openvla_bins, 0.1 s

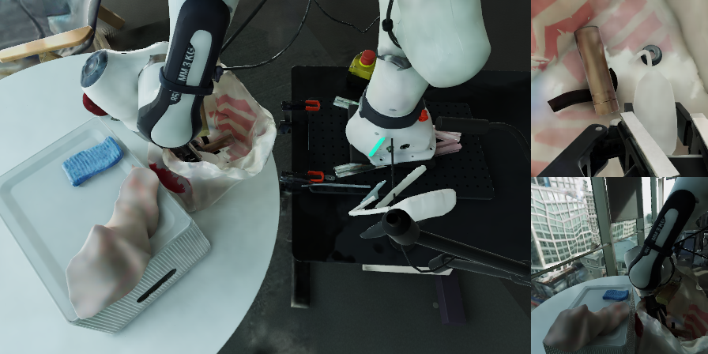R -159 -45 834, 33 37 87, 20 87 -45, 40. Camera 777, 0 -45 -89

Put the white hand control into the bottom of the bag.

128 128 128 128 128 128 1
